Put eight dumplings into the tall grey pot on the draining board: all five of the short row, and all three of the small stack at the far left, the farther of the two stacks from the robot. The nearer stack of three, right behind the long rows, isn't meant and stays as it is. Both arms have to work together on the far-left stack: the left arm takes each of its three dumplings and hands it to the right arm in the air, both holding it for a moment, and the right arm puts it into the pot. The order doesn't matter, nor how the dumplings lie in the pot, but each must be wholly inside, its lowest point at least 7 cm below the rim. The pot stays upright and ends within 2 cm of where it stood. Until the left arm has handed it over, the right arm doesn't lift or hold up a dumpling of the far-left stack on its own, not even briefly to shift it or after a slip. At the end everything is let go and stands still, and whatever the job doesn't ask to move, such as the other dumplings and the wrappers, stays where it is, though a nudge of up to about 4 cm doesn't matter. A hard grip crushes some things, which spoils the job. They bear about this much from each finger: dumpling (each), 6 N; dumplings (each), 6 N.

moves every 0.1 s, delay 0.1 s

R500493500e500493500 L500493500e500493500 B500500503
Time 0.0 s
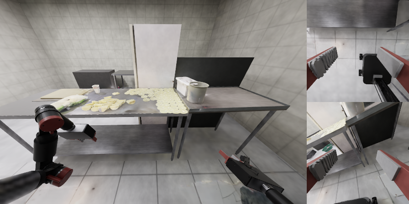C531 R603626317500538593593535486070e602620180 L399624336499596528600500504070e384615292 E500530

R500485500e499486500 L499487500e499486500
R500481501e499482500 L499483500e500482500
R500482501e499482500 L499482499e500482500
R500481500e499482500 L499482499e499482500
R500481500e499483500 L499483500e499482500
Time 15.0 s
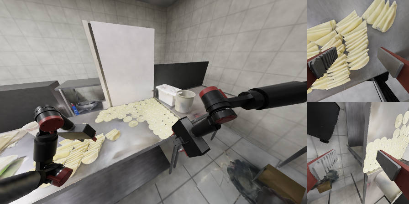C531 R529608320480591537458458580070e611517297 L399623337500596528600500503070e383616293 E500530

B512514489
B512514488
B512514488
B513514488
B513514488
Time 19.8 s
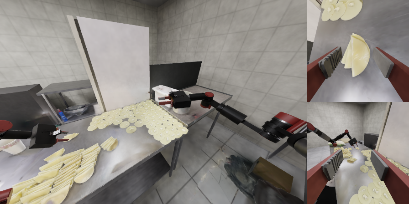C531 R510570368401513499499500600049e623576312 L340643361531577556553535423054e350614265 E500530

L500505499
hold
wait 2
L500501500
L500502500
hold
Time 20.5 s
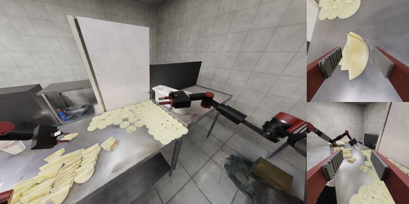C531 R510570368401513499499500600049e623576312 L340645361531577556553535422054e351615264 E500530

L500501500
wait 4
L501501500
L500502500
L500502500
L500502500
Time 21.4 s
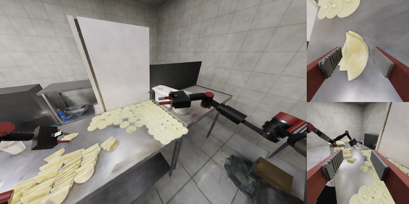C531 R510570368401513499499500600049e623576312 L340647361531577556553535422054e351615265 E500530

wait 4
L501500500496501497500
L501500500492501494500
L502498498494500496500
L503498495
L505501492496500497500
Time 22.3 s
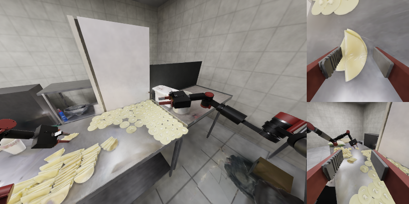C531 R510570368401513499499500600049e623576312 L340647361535579550554527420054e349611268 E500530

L507503490492500495500
L508503489491500494500
L507501490492500494500
L507502490492500495500
L507502490493500495500
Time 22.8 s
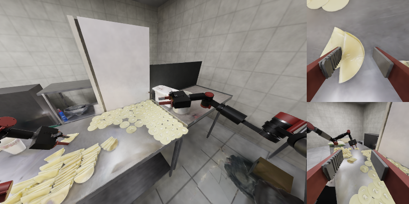C531 R510570368401513499499500600049e623576312 L343649355543582538555510417054e348609269 E500530

L508501489496500497500
L508499490
L506501490
L505501491
L503499496
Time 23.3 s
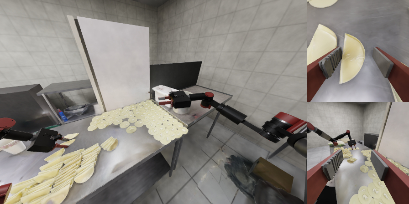C531 R510570368401513499499500600049e623576312 L346649350545582535556505417054e348610268 E500530

L501497499
L499497502
L497498504
L498498504
L500498501
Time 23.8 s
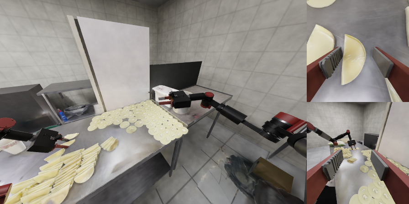C531 R510570368401513499499500600049e623576312 L347649350546582534556504417054e348610268 E500530

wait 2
L501501502
L502503504500501500500
L503503505500502500494
L503503504499502499494
L502502502
